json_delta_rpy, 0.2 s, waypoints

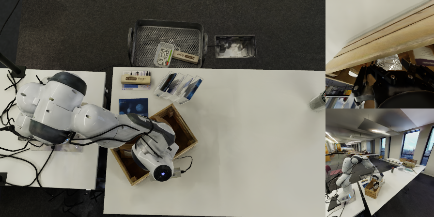R 459 -88 82, -7 42 -90, -98 -20 -2, 88. Camera 485 -289 1517, -1 26 -97, 100 4 0

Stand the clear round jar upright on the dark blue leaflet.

{"arm": {"position": {"x": 4.9, "y": 4.9, "z": -6.3}, "rotation": {"roll": 1.7, "pitch": 1.3, "yaw": 0.5}}}
